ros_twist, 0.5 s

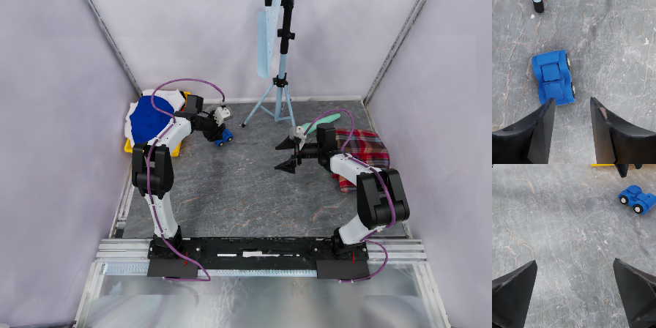R 316 -85 162, 9 98 -17, 100 -9 -1, 84. L 467 154 115, 38 -59 -71, -90 -43 -13, 38. Camera -168 1 957, 49 4 -87, 1 -100 -4

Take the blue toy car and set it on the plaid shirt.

right_twist: {linear: {x: 0.000, y: 0.000, z: 0.000}, angular: {x: 0.00, y: 0.00, z: 0.00}}
right_gripper: {position: 0.084}
left_twist: {linear: {x: 0.038, y: 0.052, z: -0.057}, angular: {x: -0.37, y: -0.03, z: 0.23}}
left_gripper: {position: 0.083}
